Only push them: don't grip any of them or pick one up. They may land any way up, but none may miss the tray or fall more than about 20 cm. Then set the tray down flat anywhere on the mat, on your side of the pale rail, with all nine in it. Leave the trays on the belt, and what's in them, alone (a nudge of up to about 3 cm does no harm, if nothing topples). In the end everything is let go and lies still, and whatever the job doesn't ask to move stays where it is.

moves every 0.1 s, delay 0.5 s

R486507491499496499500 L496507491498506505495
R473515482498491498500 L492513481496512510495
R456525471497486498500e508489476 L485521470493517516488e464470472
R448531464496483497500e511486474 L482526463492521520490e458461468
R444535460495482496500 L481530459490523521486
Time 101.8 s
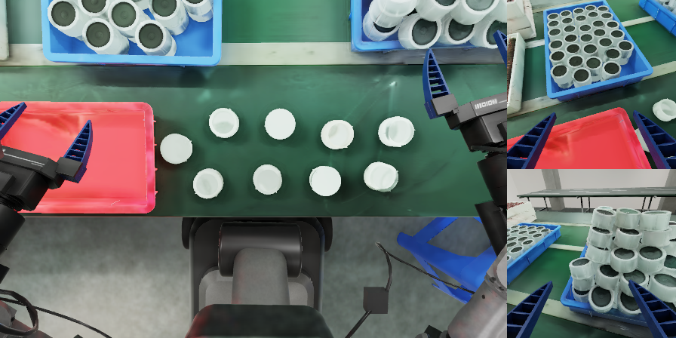C595 R582625287474527593596504526102e581615158 L425629261522560577596499473102e427616152

R444533461496482496500 L482529460491523520490
R443531461496482497500 L483527461491523520486e477464480
R444531461496482497500e505494491 L482528460491522520490e478462481
R444532461496482497500e506495495 L483528459491523520486
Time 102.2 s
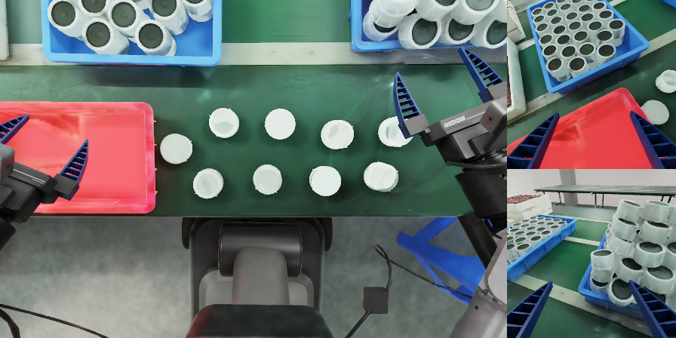C595 R569632279461530587592501540102e582613152 L421634252525568568588514454091e419609146

R444533461496482497500 L483528459491523520490
R443532461496481497500 L483527460491523520486
R443531461496481496500 L484527461491523520491
R443530462496482496500 L488522467493519517490e497481490
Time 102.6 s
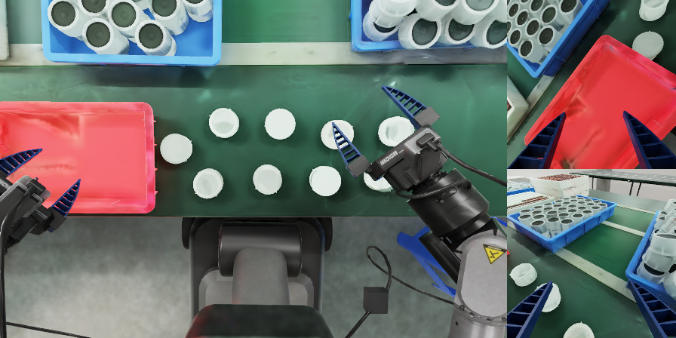C595 R546644263443537573578498562102e582610146 L414645237522583551560530426074e409595137

R443530462496482497500 L491517473494515513494e498484492
R452525468497485498500e498507513 L496509485496509506500
R461519474498487498500e500506514 L501503496499503501500
R480511486499493499500
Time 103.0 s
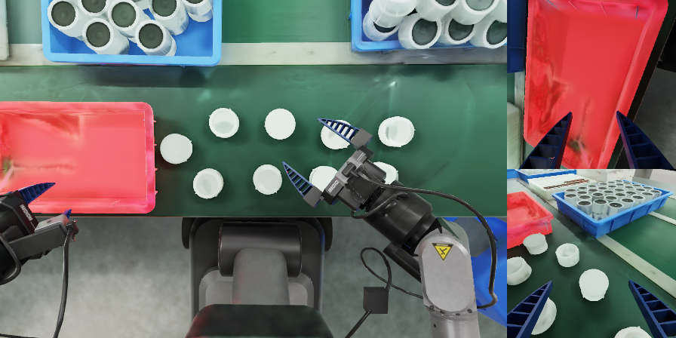C595 R524658248428544554559498580102e582609145 L406656221509593534521532408056e405585132

R493503495
hold
hold
hold
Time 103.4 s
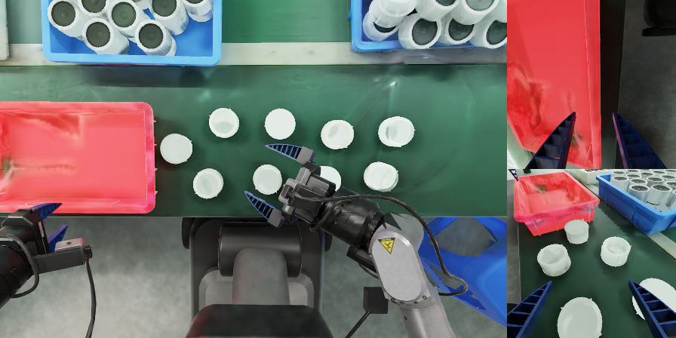C595 R503669234420549535540500592102e580612149 L403662212501596527499527404049e405580129

L500514502
L500527504500499500500
L502536508
L502539512
L502531510
L502522508
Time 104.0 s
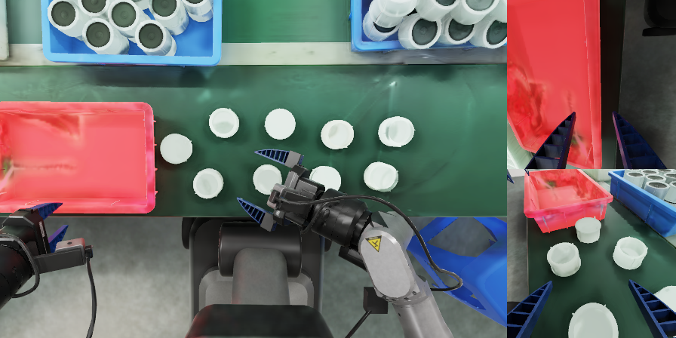C595 R500670232419550531536500593102e580613151 L403663212500596527499527404049e405581130

L501511505500500500460
L500504502500500500460
L500500501500500500465
L500500499500500500484
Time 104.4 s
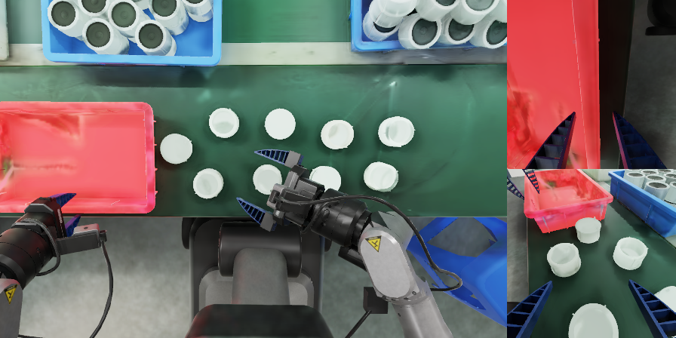C595 R500670232419550531536500593102e580613151 L403677215500596527500527404049e406589133

L500500499500500500483
L500501499500500500483
hold
hold
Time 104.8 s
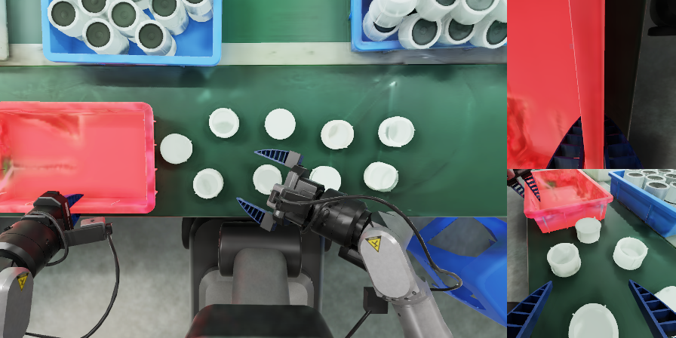C595 R500670232419550531536500593102e580613151 L403681217500596528500528404017e407592135

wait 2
L500490496
L500479492
L498480472
L498488452
L498497434
L499497434
L498498433
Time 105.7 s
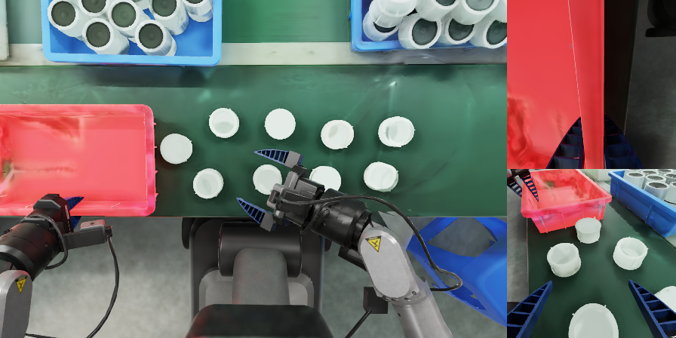C595 R500670232419550531536500593102e580613151 L403679215501596527500527404017e408590133

L498498431
L499499430
L499500430
L500502431498498500490
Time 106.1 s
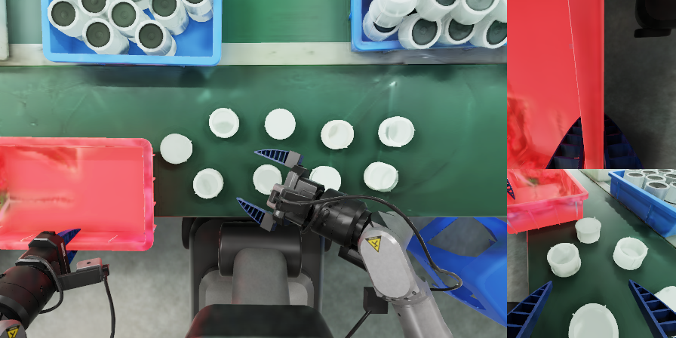C595 R500670232419550531536500593102e580613151 L403675195501596528499528404017e414575120

L504506443
L502503456
L510519473499500497490e454507533
L520536481499503494490
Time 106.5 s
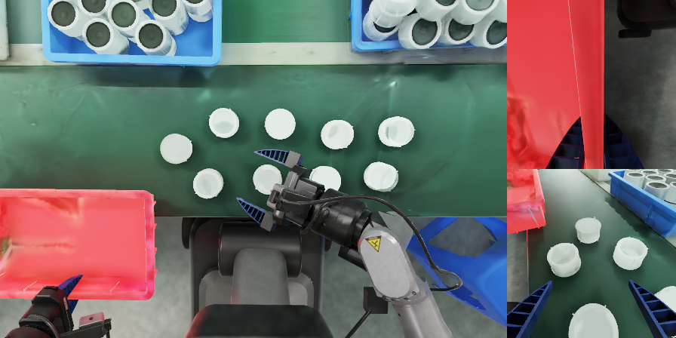C595 R500670232419550531536500593102e580613151 L403675168501596529499529404017e420556113

L526548495501501493490
L524550504502501494490
L525550506501501494490e504553503
L525550506501501494490e506552508
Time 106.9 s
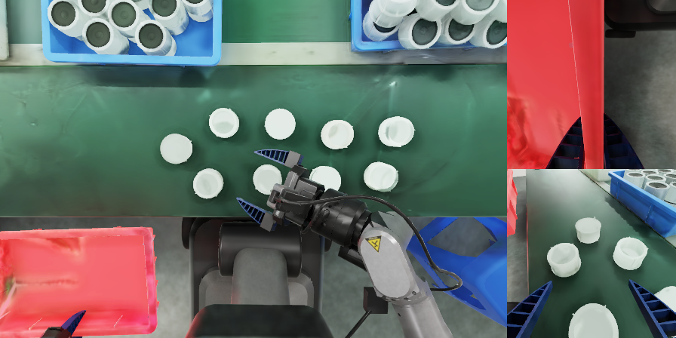C595 R500670232419550531536500593102e580613151 L404677148500596527502527404017e406545122

L525550505501500495490
L526550505501501495490
L522538514501501495490
L517526523502501496490
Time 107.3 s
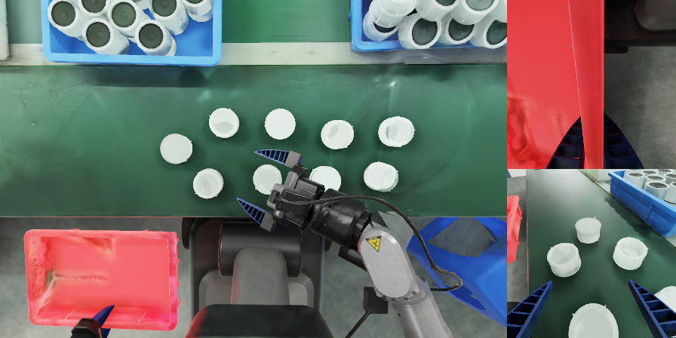C595 R500670232419550531536500593102e580613151 L413696143509596526503526403017e402563126

L511511532
L508501533
L504496532
L502496526
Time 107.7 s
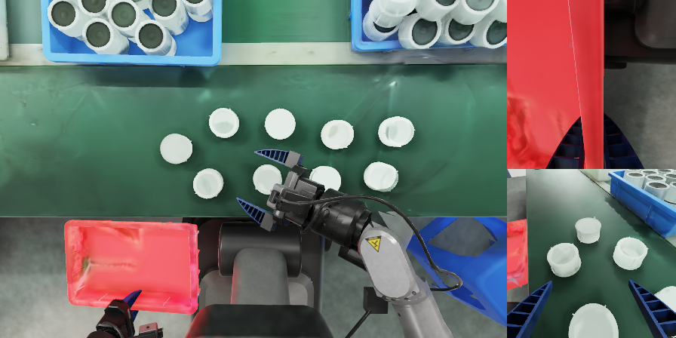C595 R500670232419550531536500593102e580613151 L423715144516595525505525403017e405582130

L501497514
L500498508
L500499503
L500499503
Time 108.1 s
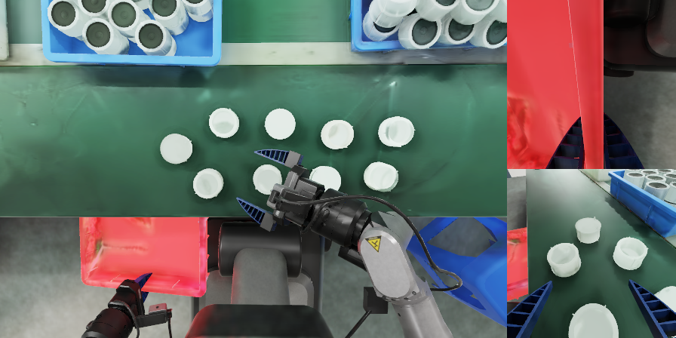C595 R500670232419550531536500593102e580613151 L428720154519595526505526403017e406588133

L500499504
L500499504
L500500503
hold
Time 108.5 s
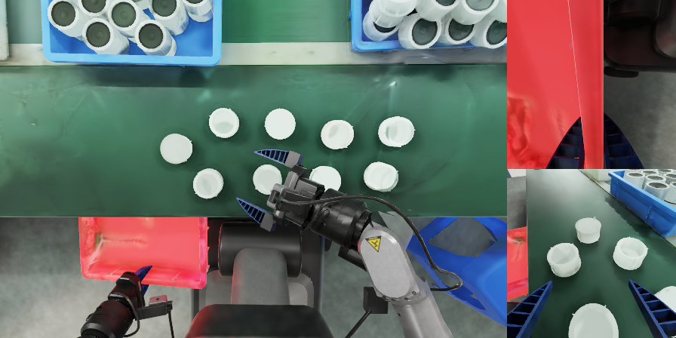C595 R500670232419550531536500593102e580613151 L428719158519595526505526404017e408588131

hold
hold
hold
R500519499500499499500
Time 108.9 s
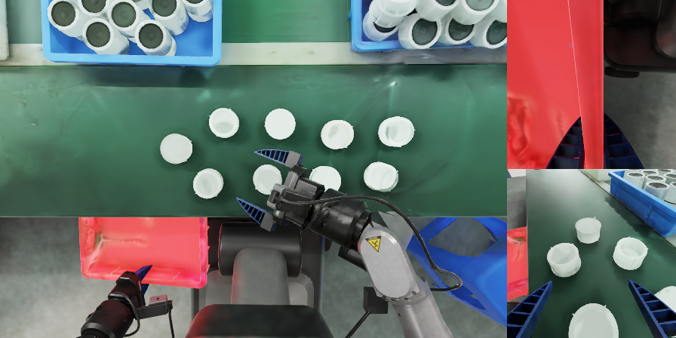C595 R500670232419550531536500593102e580613151 L428719159519594527505526404017e408588131

R501539498
R502538497
R501526499
R487512496499498500500e500503510
R474504491499497500500e498503508
R459500485501490501500
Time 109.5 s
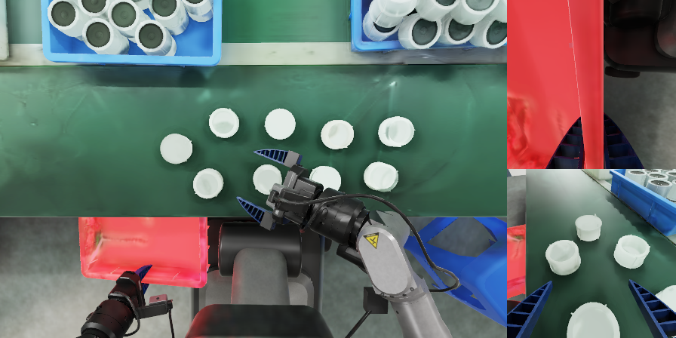C595 R500675231419550531535499594102e579613152 L428719159519594527505527404017e408588131

R450499482501485503500
R447499481501480504500
R447500481501478504500e487510547
R448500482500478502500e484507551
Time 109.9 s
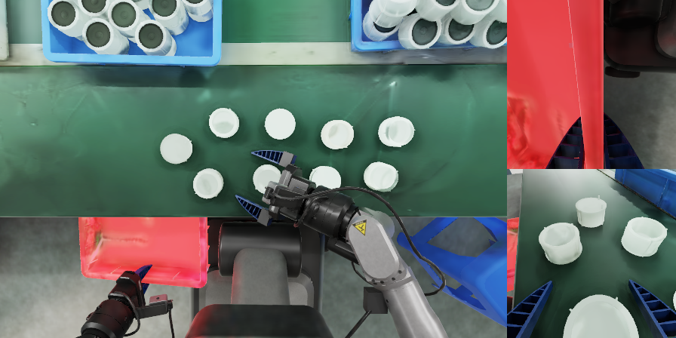C595 R497684230419551529534501594102e577615156 L428719159519594527505527404017e408588131

R449501481501478500500
R450500476501480500500
R453500471500483500500
R458500465500491499500e480499514
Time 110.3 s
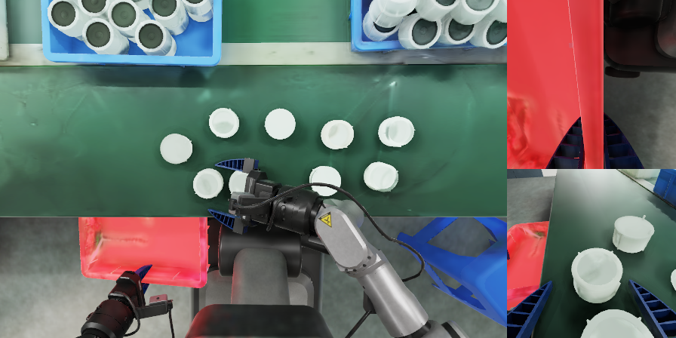C595 R477684222412546511513501599102e572618165 L428719159519594527505527404017e408588131

R461500462500499499500e487500499
R466502460501503500500
R480500476e495501492 Le502499498
R481499477499504500500e496500493
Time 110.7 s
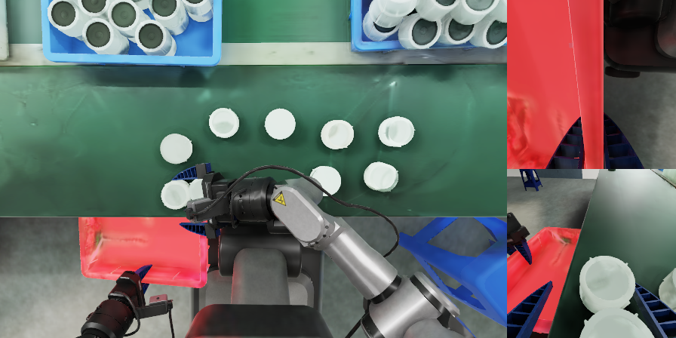C595 R456684214412545486484500599102e563620181 L428719159519594527505527404017e408588131

R499488497500500499500
R513472508500495501500
R523471539502497500500
R522473551501500499500e523492539
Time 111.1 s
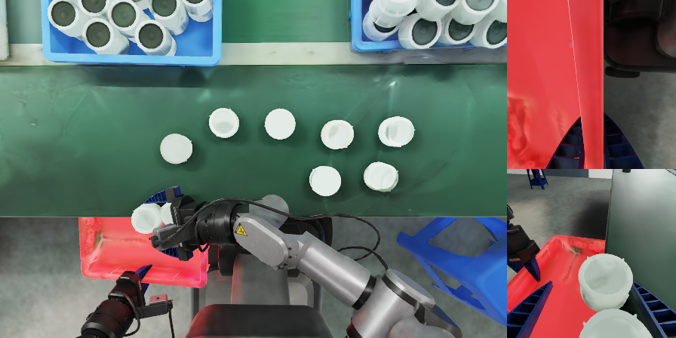C595 R442684200412546485483500599102e556620181 L428719159519594527506527404017e408588131

R513483563501507498500e513491538
R506496568503511497500
R502501568502513497500
R501500569501514497500
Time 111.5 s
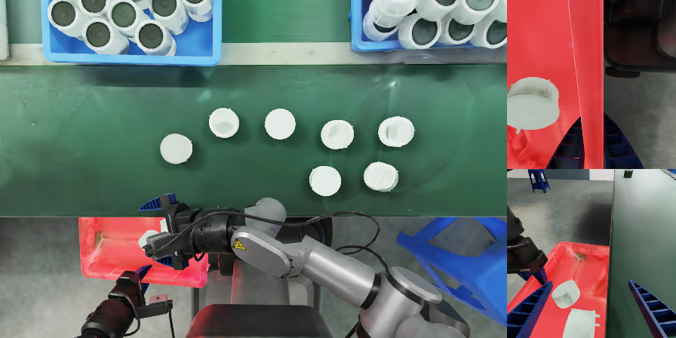C595 R442677200412545484482501598102e560620184 L428719159519594527505527404017e408588131

R500499558500512498500e493490526
R500499547500510499500e496490525
R502502524501504498500
R502502508
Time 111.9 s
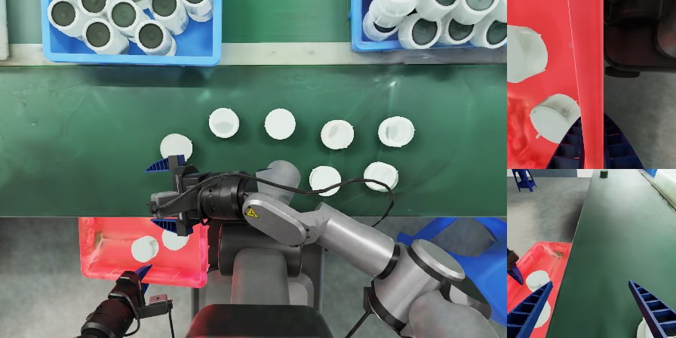C595 R447672224412548493493501600102e563617196 L428719159519594527505527404017e409588131

hold
R501501500
hold
hold
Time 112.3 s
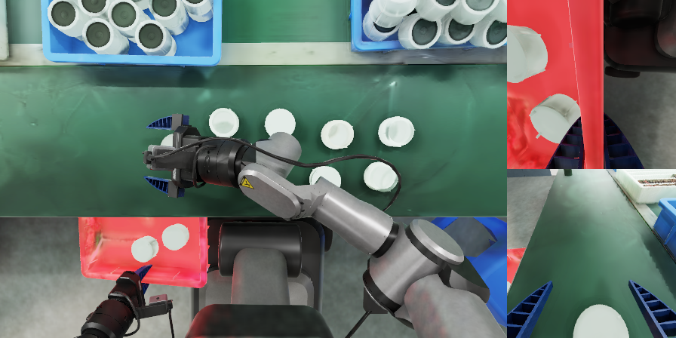C595 R447671245413550507508501600102e560614204 L428719159519594527505527404017e409588131

hold
hold
R501517500
R502534500
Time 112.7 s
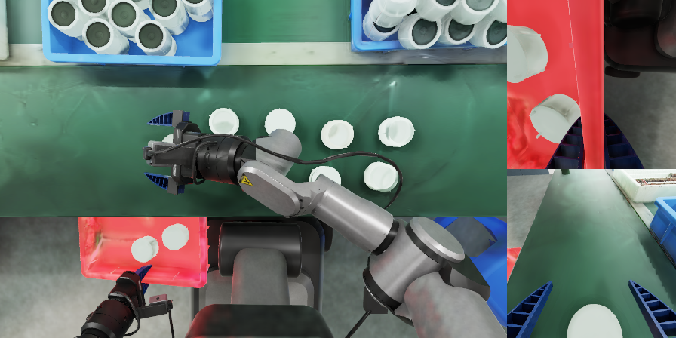C595 R447671246414550507509501600102e560614205 L428719159519594527505527404017e409588131

R502535500
R501517501e494498505 Le502499498
R500503502e502496509 Le502499498
R501509501
R498509489501499501500
R496504478500498503500
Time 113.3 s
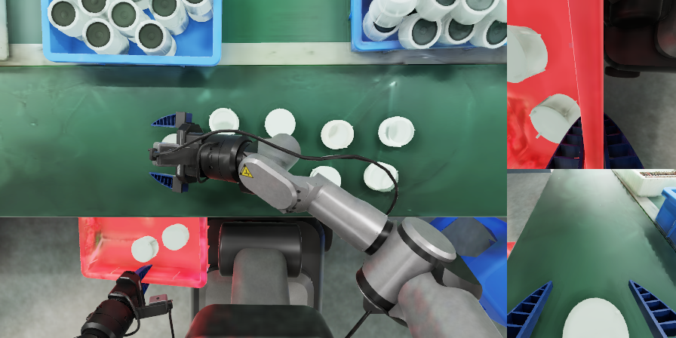C595 R447680246414550507507500600102e557614205 L428719159519594527505527404017e409588130

R493500464500494504500
R492500456499491504500e504504492
R491500451499490503500e506502496
R493501453500491500500
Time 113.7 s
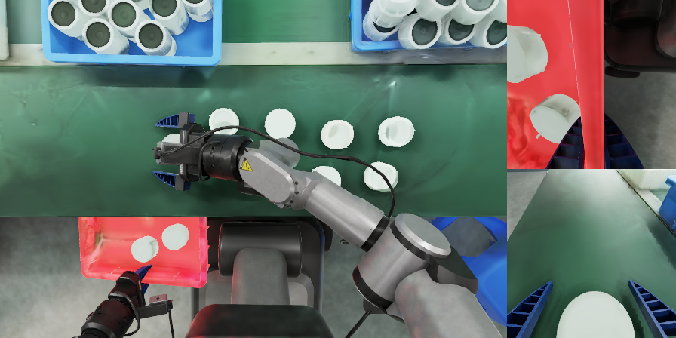C595 R447684246414550507508500600102e555613206 L428719159519594527506527404017e409588130

R493500454500493500500
R492500453500495500500
R492501453
R492499452
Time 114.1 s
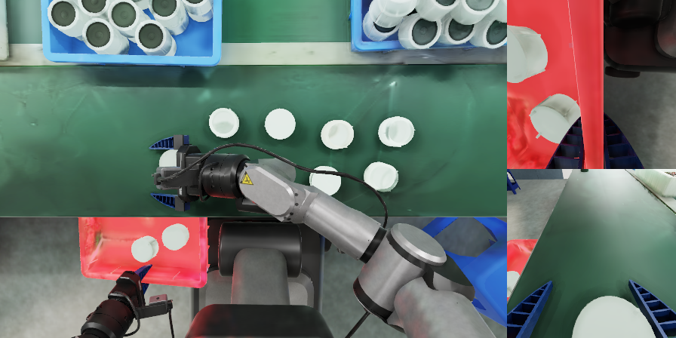C595 R444684231411546498498500600102e556615201 L428719159519594527505527404017e409588130

R493499455500498501500
R493499458500497501500e500503489
R498486491e506500499
R502471518500500501500
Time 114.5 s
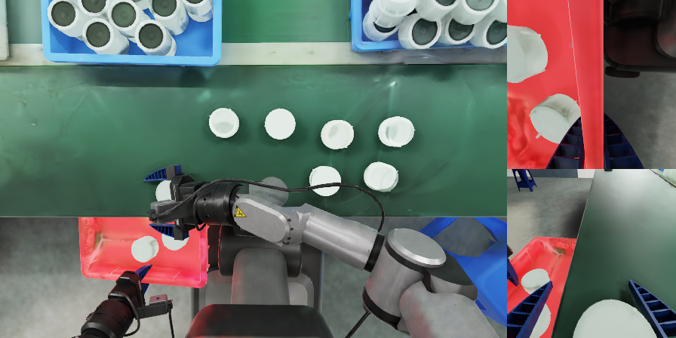C595 R441684213412546491490500600102e558617199 L428719159519594527505527404017e409588130

R515467544501504501500
R526470549501504500500
R541484550501504499500e538484527
R549493547501503499500e541481526
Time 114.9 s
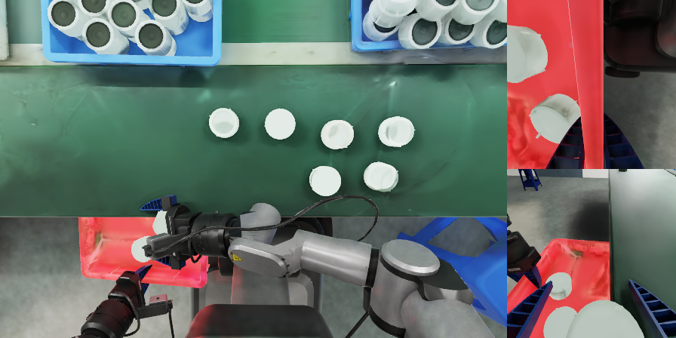C595 R439684197412546488487500599102e560618195 L428719159519594527505527404017e409588130

R555501545501503498500
R553500545501504499500
R554500545501504499500
R554501545500504498500
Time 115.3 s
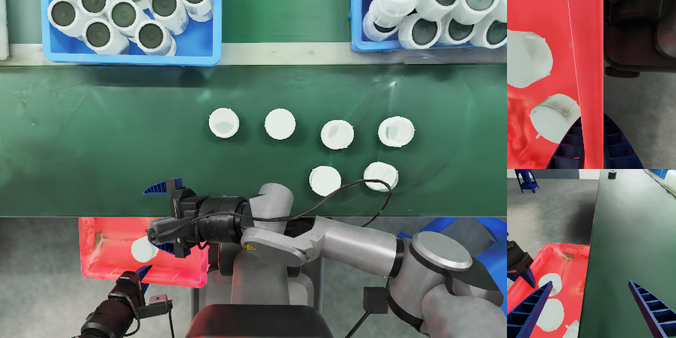C595 R447672211412546491491501600102e569615199 L428719159519594527505526404017e409588130

R555502545500504498500
R554501545500504498500
R555501546500505498500
R555500546500505499500
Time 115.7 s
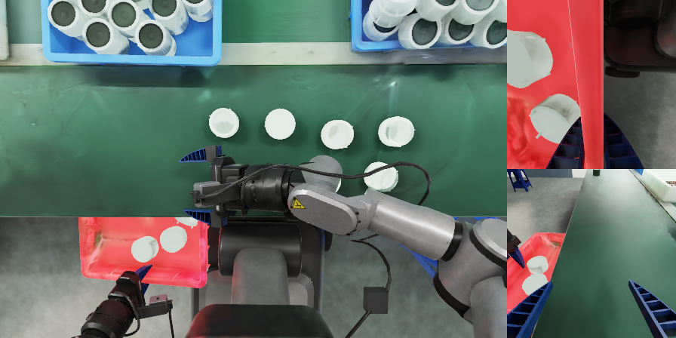C595 R468671228412547495494500600102e584608206 L428719159519594527505526404017e409588130

R546501539500504499500
R537501532500504499500
R519499518
R507500508
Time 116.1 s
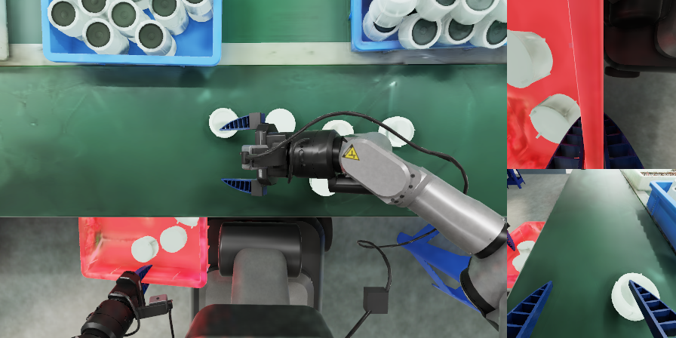C595 R489672245413549498498500600102e593604206 L428719159519594527505527404017e409588130

hold
hold
R499515501
R498531501
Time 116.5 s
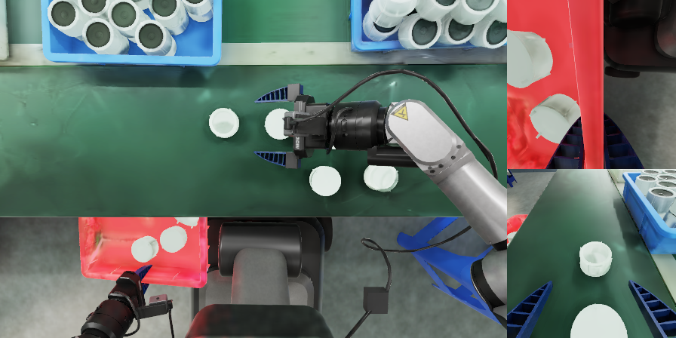C595 R506672259413550502503500600102e595602207 L428719159519594527505527404017e409588130

R499531500
R499522501
R487510500500500500500
R475503497500498500500
R462499489501495501500
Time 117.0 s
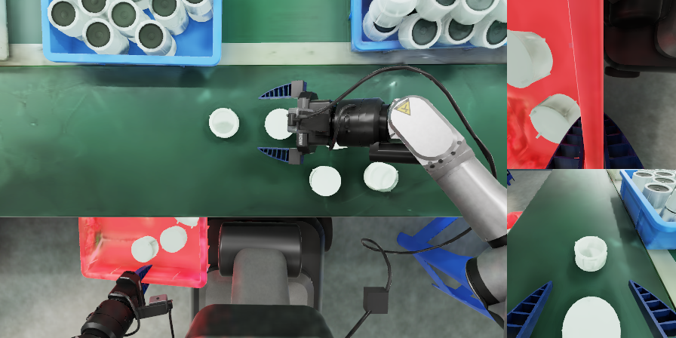C595 R507676260413550502502499600102e593603208 L428719159519594527505527404017e409588130

R456500483500493500500
R457500475500491501500
R463500470500490502500
R467500466500491503500
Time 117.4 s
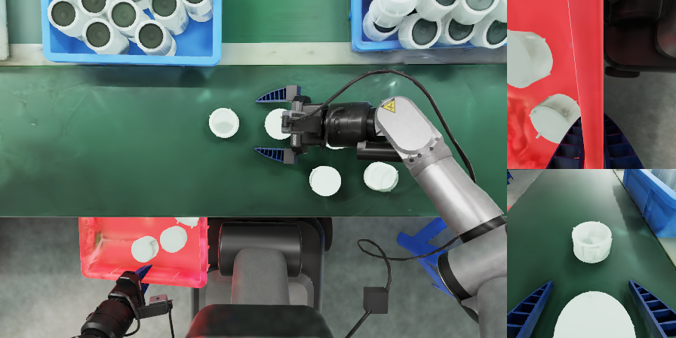C595 R503684259414550502502500600102e585606209 L428719159519594527505527404017e409588130

R468500464500492504500
R467500462499493503500
R467501461499494501500
R466500460500494501500e488509488
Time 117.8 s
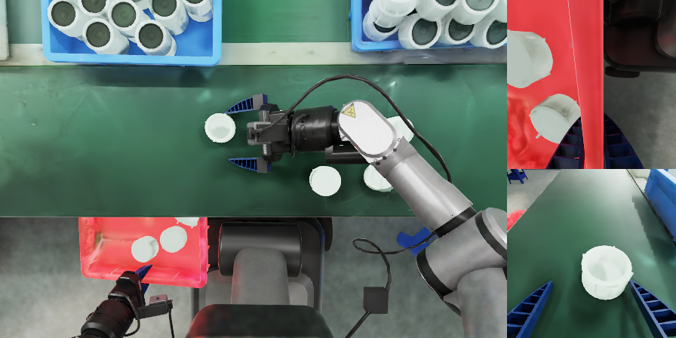C595 R487683251413549493492500600102e578608211 L428719159519594527505527404017e409588130

R465500459500494501500e486509488
R464499460499496501500
R465499459500496500500
R465499458
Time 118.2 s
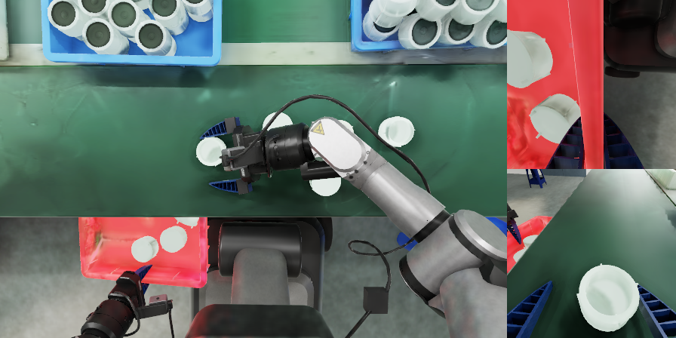C595 R474684237413546483481500598102e572611208 L428719159519594527505527404017e409588130

R465498459500500501500
R465498459500505501500
R466499459499509501500
R468498460499508501500
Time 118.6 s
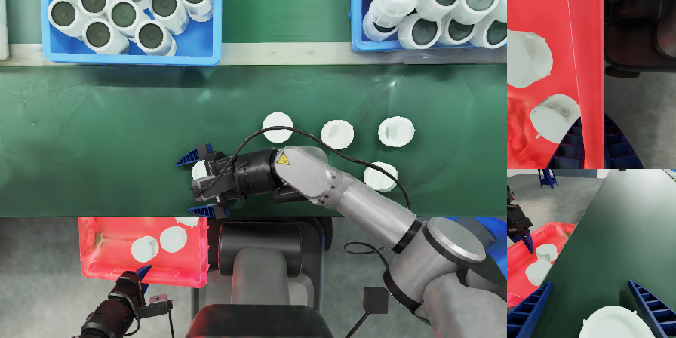C595 R461684222414546477474500597102e567614204 L428719159519594527505527404017e409588130

R471498464499506501500
R492483489500500501500
R513471512500495501500
R536469531502497500500e541487527
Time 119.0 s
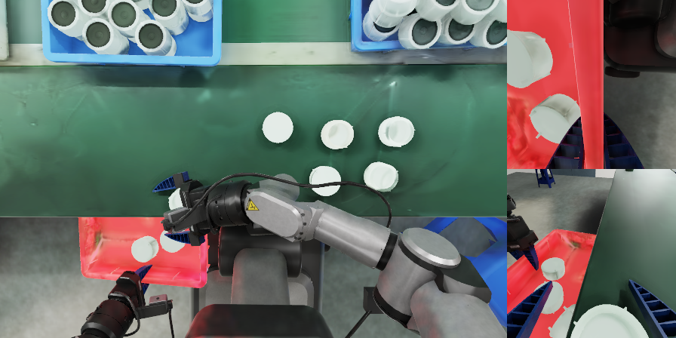C595 R447684207413546481479499598102e562616199 L428719159519594527505527404017e409588130

R548471531e551484521
R560485523501504499500
R565495518500509499500
R569501513499511499500
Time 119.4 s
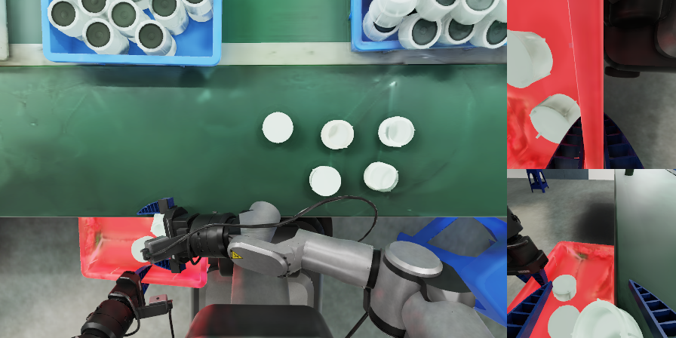C595 R440680197412545484483501598102e562618194 L428719159519594527505527404017e409588130

R568500513500510499500
R568500513500510499500
R568500514500511499500e542477461
R569502514499512499500e534478453
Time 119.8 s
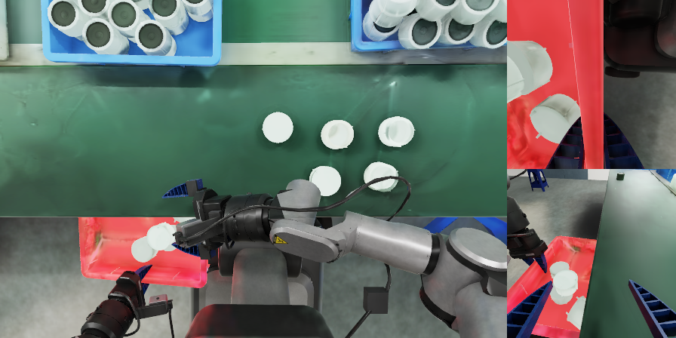C595 R461671208412546487485500599102e582612200 L428719159519594527505527404017e409588130

R570502513499512499500
R571503513499511498500
R570502513499511498500
R571503514499511498500
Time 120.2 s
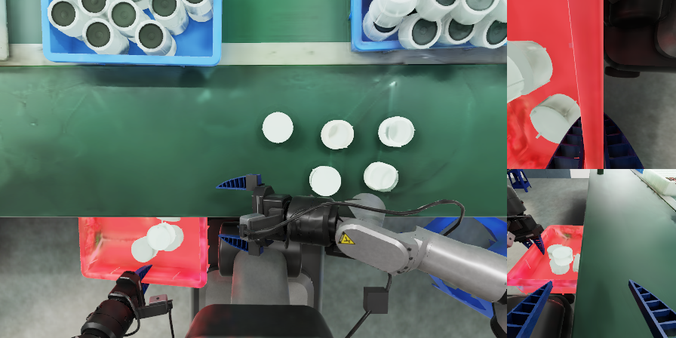C595 R488671213411547499499500600102e603602190 L428719159519594527505527404017e409588130

R571503514499512498500
R571503514500512498500e503488472
R571503513500511498500e500491476
R571502514499511498500
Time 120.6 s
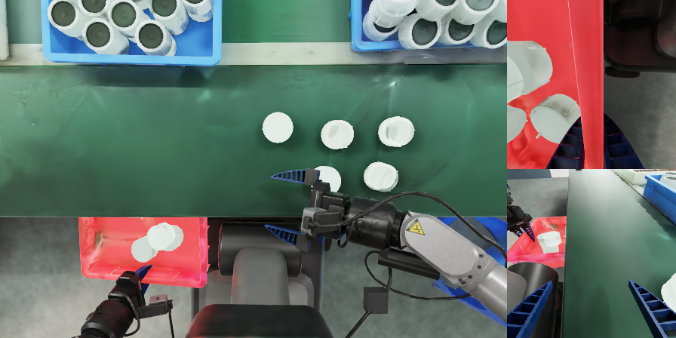C595 R515671218413547512513500599102e614594173 L428719159519594527505527404017e409588130

R571502514499511498500
R560502512500510498500
R549502509500508499500
R526501505500504499500
